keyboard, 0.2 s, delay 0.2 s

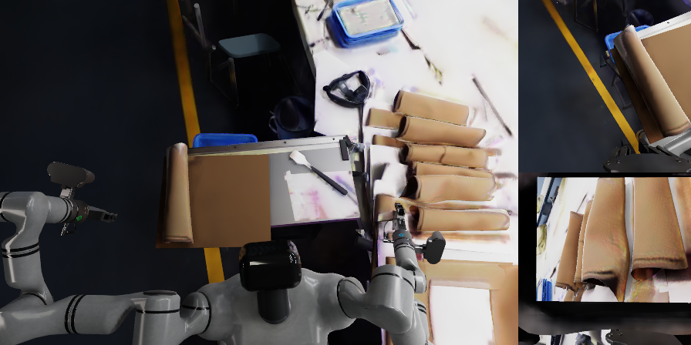R 457 1165 317, 22 60 77, -3 79 -61, 27. L -441 936 244, 8 98 20, 94 -1 -33, 19. Camera 1139, -2 93 37, 100 2 0

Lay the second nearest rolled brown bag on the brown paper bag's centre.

R> d30 f8 w4
